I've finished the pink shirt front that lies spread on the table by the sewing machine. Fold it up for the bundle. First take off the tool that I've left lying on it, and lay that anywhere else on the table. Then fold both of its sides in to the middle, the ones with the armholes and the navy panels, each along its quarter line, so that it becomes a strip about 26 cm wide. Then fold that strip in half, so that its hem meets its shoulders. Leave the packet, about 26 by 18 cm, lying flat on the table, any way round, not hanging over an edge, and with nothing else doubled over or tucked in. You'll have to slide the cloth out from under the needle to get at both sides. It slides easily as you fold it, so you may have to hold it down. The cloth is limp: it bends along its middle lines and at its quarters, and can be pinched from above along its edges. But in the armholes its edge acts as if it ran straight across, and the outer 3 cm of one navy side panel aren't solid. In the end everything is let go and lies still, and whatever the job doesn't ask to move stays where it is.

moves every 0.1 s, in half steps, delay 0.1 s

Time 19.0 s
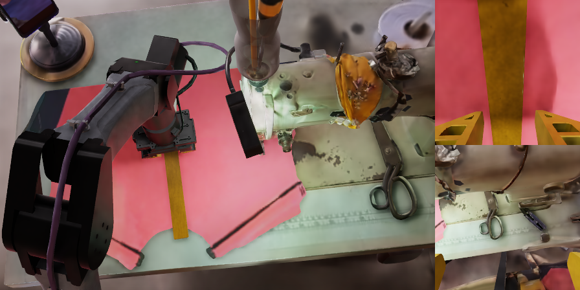C565 R570646318502590544600500495093 L461715342499600503599500515035

L497520490494500503495
L497516494494500503495
L497514494494500501495
L497512494496500500495
L497512494496500500495
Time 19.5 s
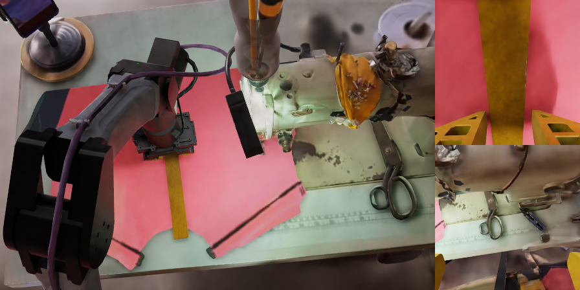C565 R570646318502590544600500495093 L461716342499600502599501516028

L497512494496500502495
L497512494496500500495
L498510496496500500495
L499510494496500500495
L500510496496500500495
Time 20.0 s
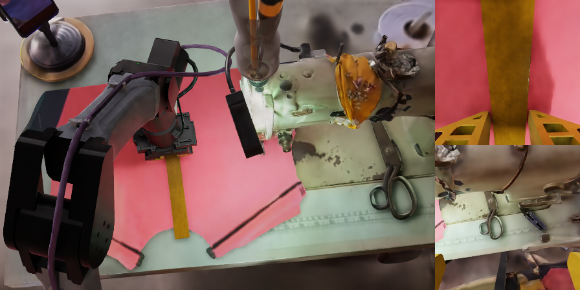C565 R570646318502590544600500495093 L461716342499600502599501516025

L498510496496500500508
L497510494
L498510496
L498510496
L498510496
L497510494
L498510496
L498510496
L498510496
L498510496
L498510496
L498510496
L498510496
L498500496
L498492496
L498478496
L498462496
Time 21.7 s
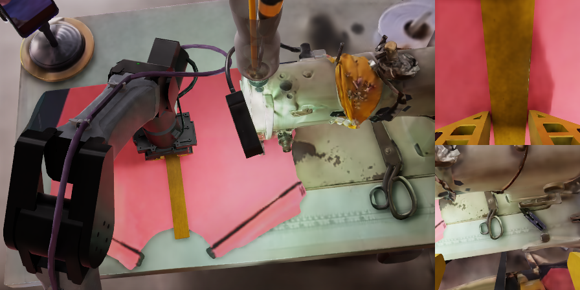C565 R570646318502590544600500495093 L461716342499600502599501516025

L491436495496512504500
L483408496497524508500
L479406514499538510500
L473410529504548514500
L468428542504554516500
